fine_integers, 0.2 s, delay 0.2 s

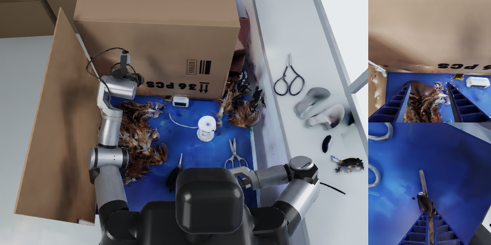R 184 -191 33, 9 -23 -97, -92 -38 1, 8. L 669 256 309, 71 -2 -70, -3 -100 0, 59. Camera -19 34 1275, 43 -1 -90, -2 -100 0
18360,-19113,3317,24856,-16558,2994,824,66919,25606,30895,28919,-441,12048,5859

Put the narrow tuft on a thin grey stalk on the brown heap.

18611,-18926,5453,24980,-16541,3066,0,66922,25618,30884,28912,-416,12057,5902
